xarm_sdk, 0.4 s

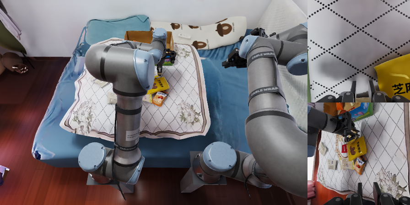R 388 -330 330, 23 65 -73, 1 -75 -66, 20. L 603 -26 33, -1 0 -100, -100 0 1, 21. Camera -192 -9 931, 53 2 -85, 0 -100 -2
right.set_servo_cartesian([387.6, -329.8, 329.6, -137.5, -10.1, -8.2])
right.set_gripper_position(196)
left.set_servo_cartesian([602.8, -26.5, 32.7, 179.7, 0.3, -89.8])
left.set_gripper_position(208)

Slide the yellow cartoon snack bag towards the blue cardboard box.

right.set_gripper_position(198)
left.set_servo_cartesian([603.0, -11.3, 29.8, 179.7, 0.2, -89.8])
left.set_gripper_position(213)
